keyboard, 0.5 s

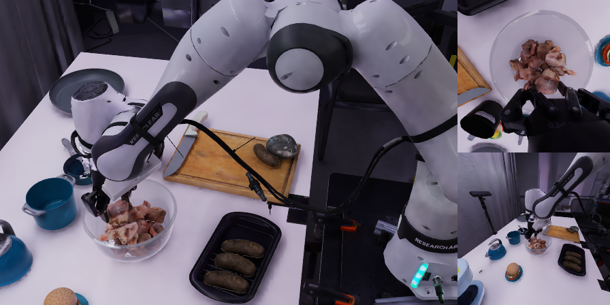R -269 883 796, 0 100 0, -65 0 -76, 59. Camera 970, 0 66 75, 100 0 0

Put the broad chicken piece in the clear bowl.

> d1 f1 z15
